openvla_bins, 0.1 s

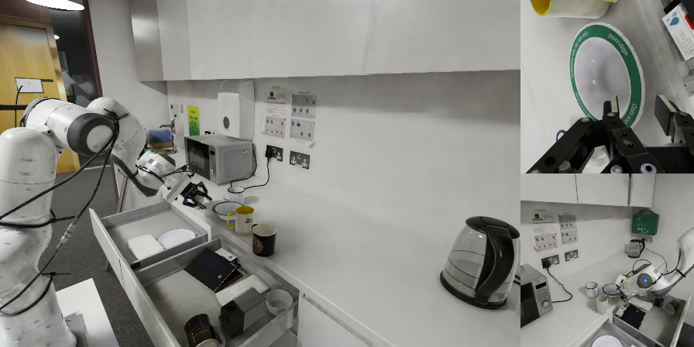R -245 139 1175, 71 61 36, -67 73 8, 41. Camera 580, 2 -95 -31

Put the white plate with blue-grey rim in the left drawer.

134 134 131 128 128 128 110
